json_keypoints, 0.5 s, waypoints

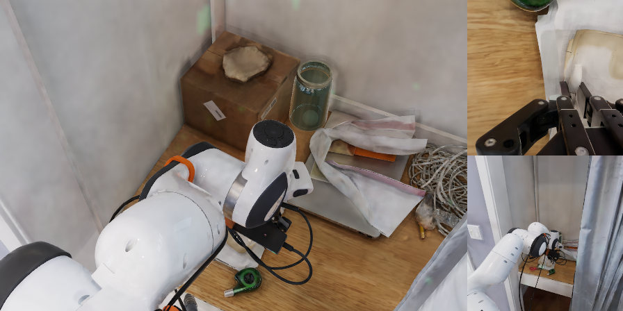R 721 119 24, -1 3 -100, -22 98 3, 14. Camera 295 -210 1023, 43 41 -80, 69 -73 0
{"arm": {"points": [722.4, 115.7, 144.1, 724.7, 102.7, 23.6, 717.2, 136.1, 24.7]}}

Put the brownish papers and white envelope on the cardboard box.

{"arm": {"points": [717.4, 118.8, 138.9, 718.1, 114.9, 18.6, 714.4, 134.5, 19.6]}}
